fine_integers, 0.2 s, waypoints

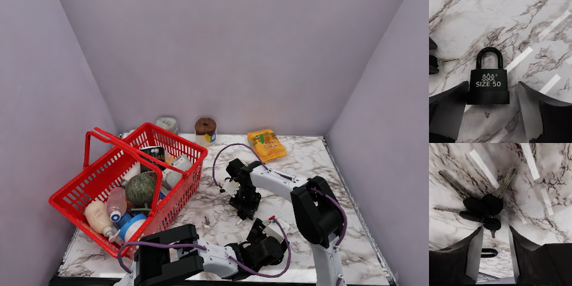R 320 -117 18, 0 0 -100, 89 -46 0, 39. L 214 -172 27, 69 -57 -44, -64 -77 -1, 72. Camera -79 30 826, 70 1 -72, 2 -100 1
32036,-11696,1779,26870,16275,-24,3880,21443,-17174,2687,22559,-8326,14117,7198

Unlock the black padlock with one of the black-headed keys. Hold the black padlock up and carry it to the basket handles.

31793,-11541,1430,26941,16067,-266,3924,21615,-16575,1825,22711,-8239,14155,7232
